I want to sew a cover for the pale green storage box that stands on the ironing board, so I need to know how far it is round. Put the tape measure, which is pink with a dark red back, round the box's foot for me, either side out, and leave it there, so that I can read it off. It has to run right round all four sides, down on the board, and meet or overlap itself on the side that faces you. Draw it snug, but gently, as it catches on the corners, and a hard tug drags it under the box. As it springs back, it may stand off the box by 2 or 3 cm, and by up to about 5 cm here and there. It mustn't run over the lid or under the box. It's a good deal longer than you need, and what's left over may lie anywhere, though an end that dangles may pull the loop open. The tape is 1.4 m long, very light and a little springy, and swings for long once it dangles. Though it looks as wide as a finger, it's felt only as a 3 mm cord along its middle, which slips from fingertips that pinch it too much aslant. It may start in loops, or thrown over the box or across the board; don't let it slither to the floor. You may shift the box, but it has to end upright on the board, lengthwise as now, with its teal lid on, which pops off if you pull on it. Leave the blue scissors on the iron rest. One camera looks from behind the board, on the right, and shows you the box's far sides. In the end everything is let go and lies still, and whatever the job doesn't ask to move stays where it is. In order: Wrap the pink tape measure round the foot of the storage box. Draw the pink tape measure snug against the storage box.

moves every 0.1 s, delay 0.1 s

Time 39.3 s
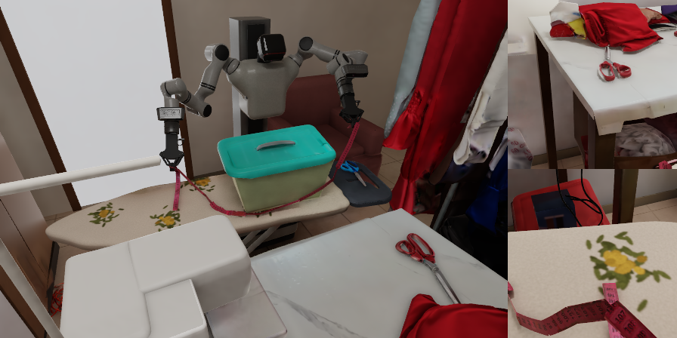C532 R428652475505575434400499492001e444619568 L598608508503551414400499496001e626577619

R516518449494504499500e511498490 L500494556510505500499e512475540
R513513454494503500500 L490506554513506502499
R511508462495502500500 L477516548515507503499
R512505469497500500500 L471524543516506504499
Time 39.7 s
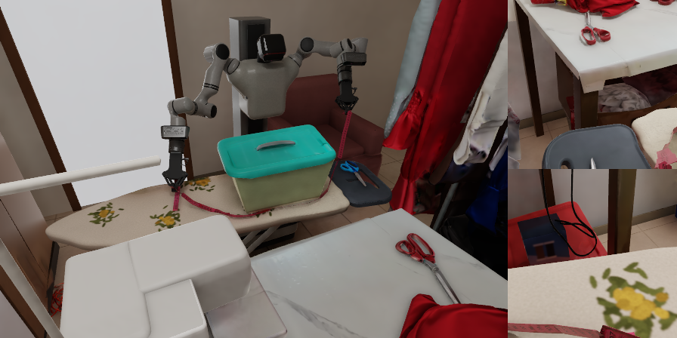C532 R433658457502569428400499497001e448618564 L593609529494564423400496504001e630568631

R508503475498500500500e495493489 L461531537517506505499e499501487
R506500477e492493491 L456535533517506506499e497510476
R503500483498500501500 L448537526515503509499
R503499485 L447536520514499510499
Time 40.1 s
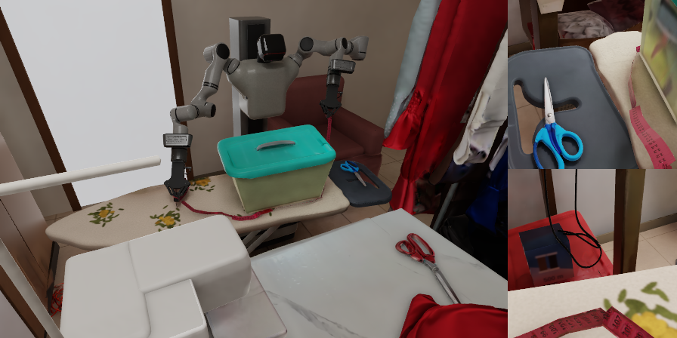C532 R435660448501568426400499498001e448615559 L577623543483579441402484507001e629568624

R504500489 L446532510511494511499
R503499492499499500500 L444530502510490513499
R502499495e494498500 L442528495506485515499
R502499496 L443527489503479515499e458552459
